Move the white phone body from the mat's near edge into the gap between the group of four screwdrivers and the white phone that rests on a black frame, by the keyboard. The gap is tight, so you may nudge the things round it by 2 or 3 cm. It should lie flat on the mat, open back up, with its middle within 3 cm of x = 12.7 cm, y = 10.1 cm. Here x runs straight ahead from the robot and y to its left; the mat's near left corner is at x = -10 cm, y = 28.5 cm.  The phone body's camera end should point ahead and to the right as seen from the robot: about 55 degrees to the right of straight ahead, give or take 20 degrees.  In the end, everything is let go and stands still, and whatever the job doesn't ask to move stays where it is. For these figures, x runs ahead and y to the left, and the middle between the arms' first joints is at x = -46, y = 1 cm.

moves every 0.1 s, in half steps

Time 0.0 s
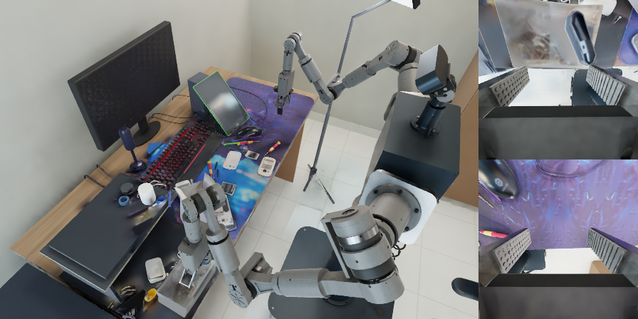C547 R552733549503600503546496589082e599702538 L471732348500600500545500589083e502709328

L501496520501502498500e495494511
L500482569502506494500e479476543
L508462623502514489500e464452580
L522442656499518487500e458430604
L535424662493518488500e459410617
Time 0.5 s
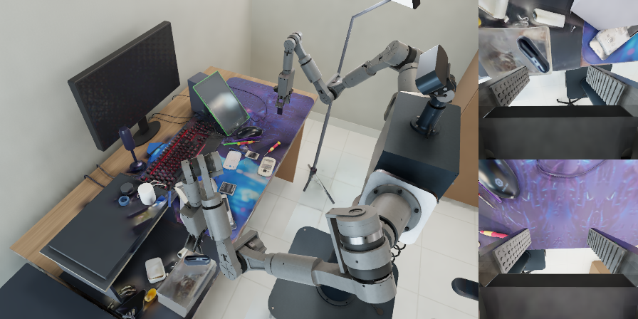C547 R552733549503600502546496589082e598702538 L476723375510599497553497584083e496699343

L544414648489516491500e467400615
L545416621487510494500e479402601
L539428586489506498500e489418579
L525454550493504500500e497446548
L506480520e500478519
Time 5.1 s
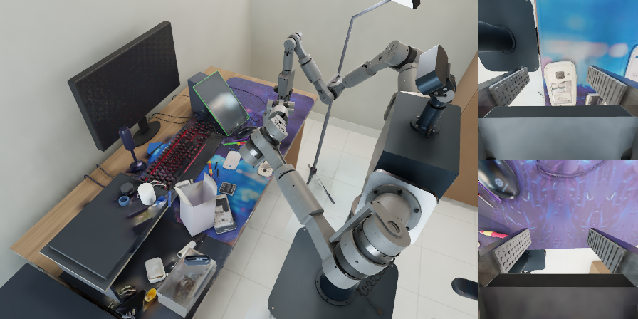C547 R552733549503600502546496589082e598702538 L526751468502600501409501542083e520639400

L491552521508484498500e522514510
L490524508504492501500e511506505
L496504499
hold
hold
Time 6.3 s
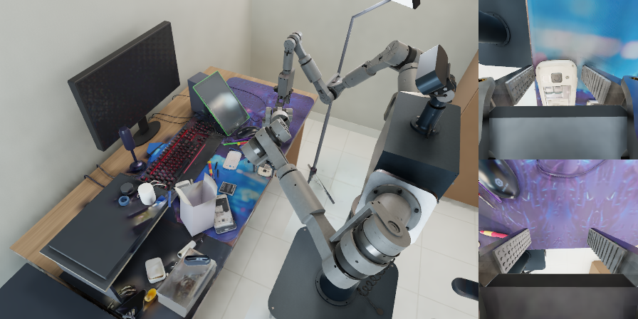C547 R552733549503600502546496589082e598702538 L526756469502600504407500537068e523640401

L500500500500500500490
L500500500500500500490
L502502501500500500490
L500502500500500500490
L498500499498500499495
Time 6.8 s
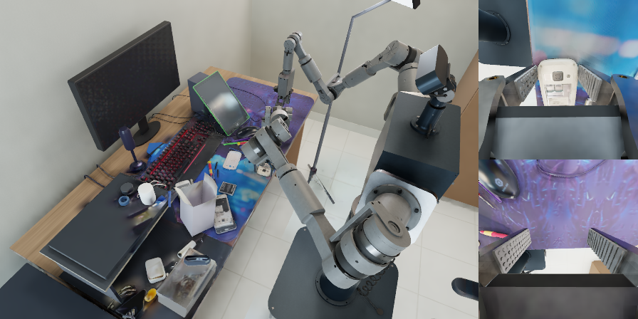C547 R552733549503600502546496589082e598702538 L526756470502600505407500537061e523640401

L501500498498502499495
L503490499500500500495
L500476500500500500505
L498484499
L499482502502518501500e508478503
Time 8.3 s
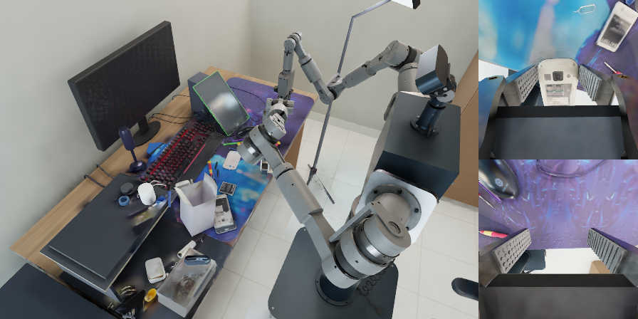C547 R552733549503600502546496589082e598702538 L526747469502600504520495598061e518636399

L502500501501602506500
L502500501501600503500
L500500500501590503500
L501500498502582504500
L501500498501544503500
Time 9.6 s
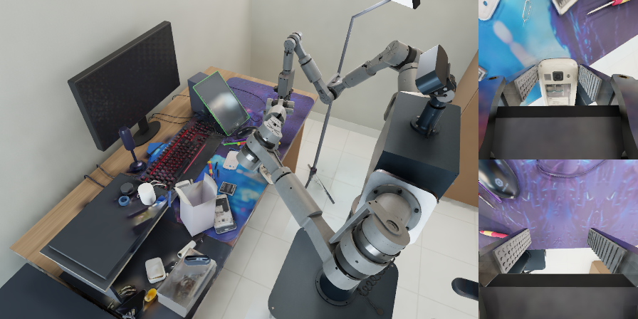C547 R552733549503600502546496589082e598702538 L526747469502600505588496548061e516640398

L468496505502504501500e492508494
L437494509504508501500e479512488
L408492509506508502500e471518483
L384492502506508502500e465522477
L370496491505510503500e460524474
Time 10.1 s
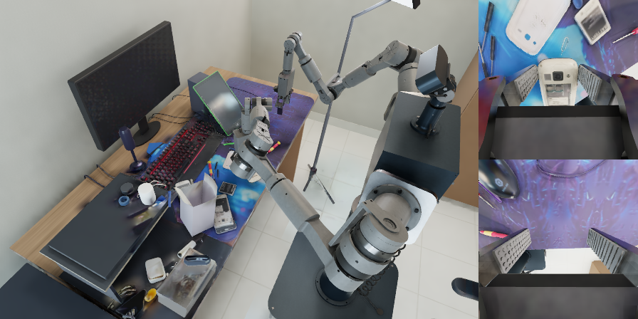C547 R552733549503600502546496589082e598702538 L503745471501600509592496539061e510644394

L360500477506508506500e458524470
L363502465504508505500e457522467
L372504454501506506500e465524470
L392506453499504504500e470520473
L421506460501504503500e480516480
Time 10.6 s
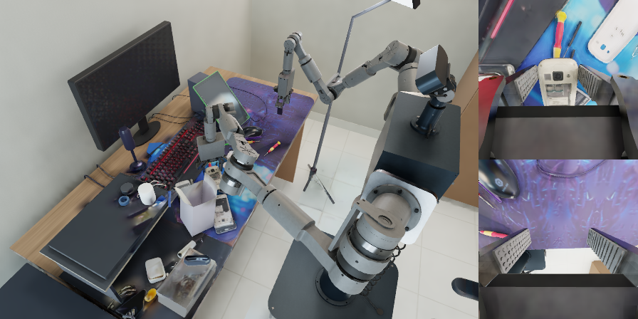C547 R552733549503600502546496589082e598702538 L470746461496599511595500532061e501650387

L452504475e484510485
L485502490e498506499
L497502498
hold
hold
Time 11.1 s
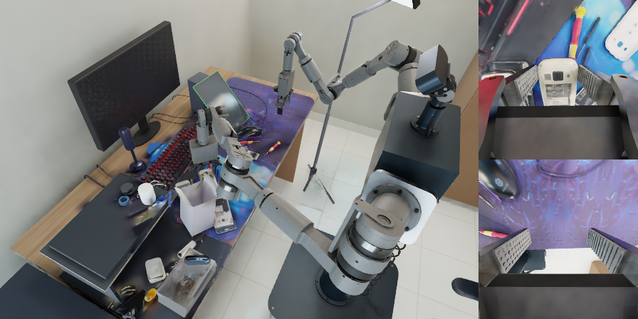C547 R552733549503600502546496589082e598702538 L465746459496599512595500532061e498651385

hold
hold
L497506501
L496512502
L496516502502502501500
L497516501e496506495
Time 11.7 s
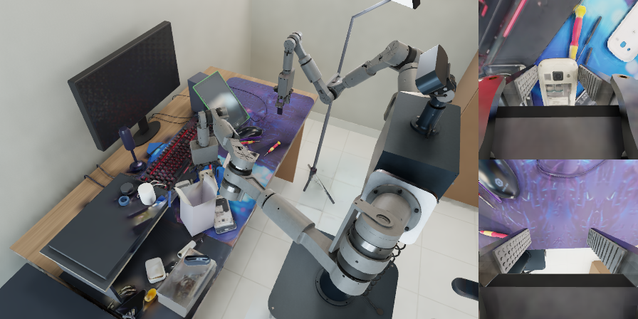C547 R552733549503600502546496589082e598702538 L465749460496599513595500531061e500653386

L498508499
L497506498
L497510498
L499510497
L499506497e487496491
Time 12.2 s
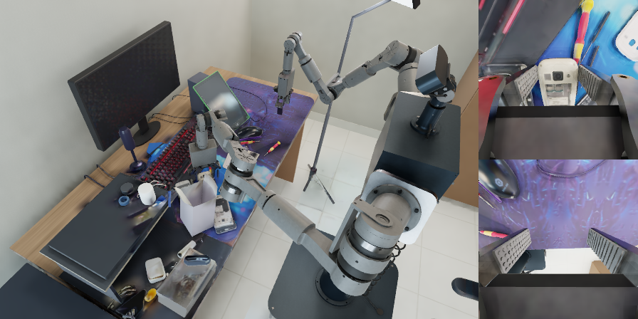C547 R552733549503600502546496589082e598702538 L464751459496599513595500531061e500655386

L498504496e487494491
L496506492499502502500e488498490
L496504495e489500491
L498504496501502498500
L498504496
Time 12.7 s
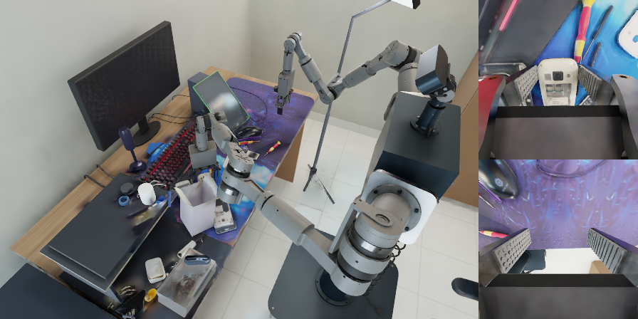C547 R552733549503600502546496589082e598702538 L464752458496599513595500530061e499654384

L498502496
L497502498500502500500
L497502498
L498502496
L496500495500502500500
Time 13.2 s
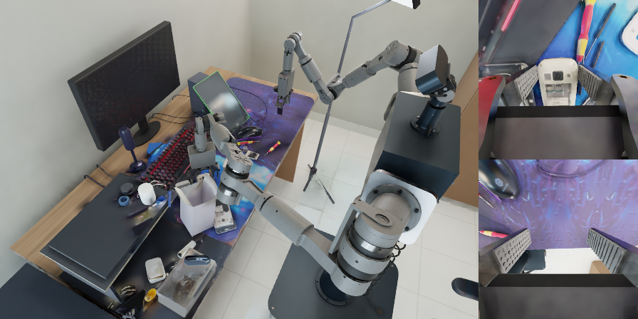C547 R552733549503600502546496589082e598702538 L463752458496599513596500528061e498654384

L495502497
L497502498500502500500e507502504
L497502498
L495500497499502502500
L498502496
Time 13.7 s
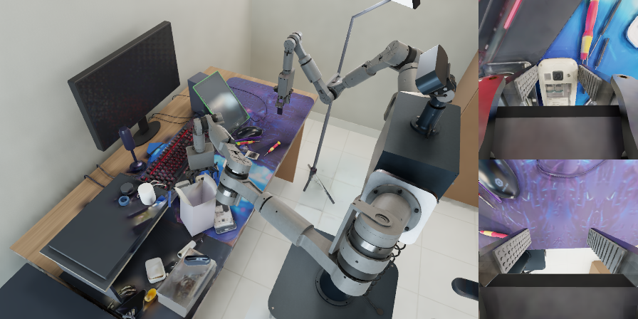C547 R552733549503600502546496589082e598702538 L461752457496599513596500527061e498654383

hold
L500502500
hold
hold
hold
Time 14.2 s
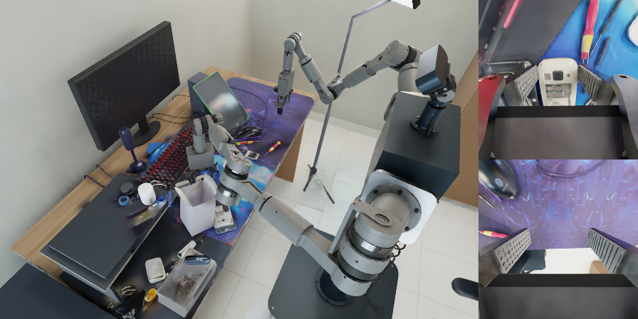C547 R552733549503600502546496589082e598702538 L461753457496599513596500527061e498654383

hold
L500500500501500498514
L500500500501500498506
hold
hold
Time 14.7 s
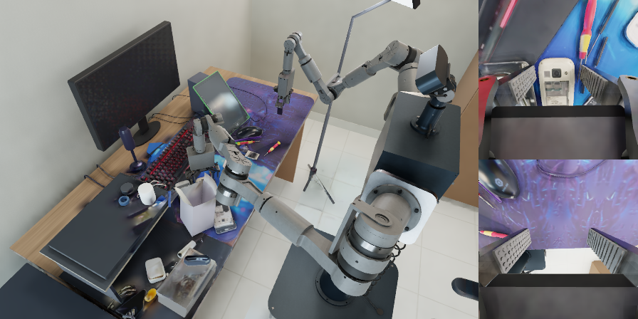C547 R552733549503600502546496589082e598702538 L462753457497599513596499527068e497654383

hold
hold
L498488499
L500476500
L499478502
L502478501
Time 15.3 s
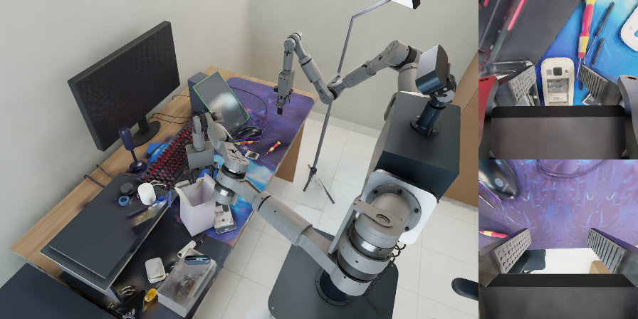C547 R552733549503600502546496589082e598702538 L462750456497599513596499526068e495652382

L508476503
L508472503
L504484501
L506484502
L514480504
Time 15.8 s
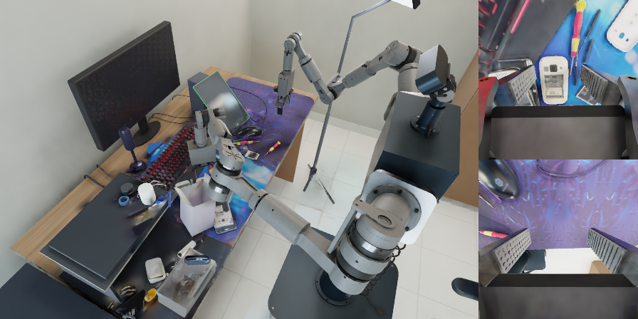C547 R552733549503600502546496589082e598702538 L464744457497599513596499527068e493646380

L516476505
L509482504
L511482505500500500513
L517480504500500500513
L514482504502500501511
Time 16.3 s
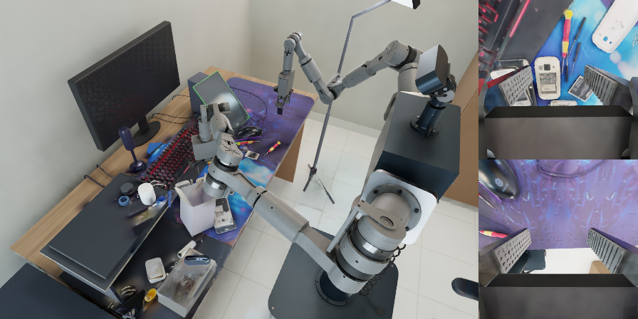C547 R552733549503600502546496589082e598702538 L468739458497599513596500526077e491642379

L506490502500500500505
hold
hold
hold
hold
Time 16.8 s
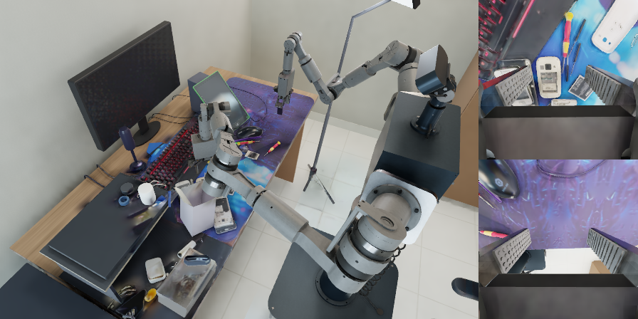C547 R552733549503600502546496589082e598702538 L468738457496599513596500527078e491641379

hold
hold
hold
hold
hold
